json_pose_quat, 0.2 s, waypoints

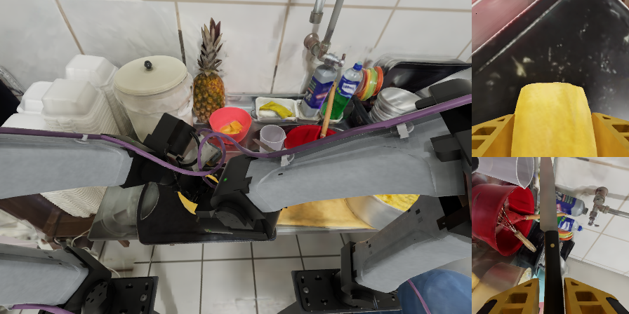R 212 -127 174, 85 -46 -25, 32 9 94, 15. L 237 53 60, 32 -45 -83, -70 -71 11, 58. Camera -80 7 532, 66 -6 -75, -5 -100 4
{"right": {"position": [0.212, -0.127, 0.174], "rotation": [0.560, 0.625, 0.482, 0.251], "gripper": 0.015}, "left": {"position": [0.237, 0.053, 0.060], "rotation": [0.159, 0.891, -0.348, 0.243], "gripper": 0.058}}

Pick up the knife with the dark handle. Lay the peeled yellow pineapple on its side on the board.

{"right": {"position": [0.209, -0.130, 0.168], "rotation": [0.551, 0.639, 0.485, 0.233], "gripper": 0.000}, "left": {"position": [0.259, 0.076, 0.061], "rotation": [0.106, 0.896, -0.350, 0.254], "gripper": 0.053}}
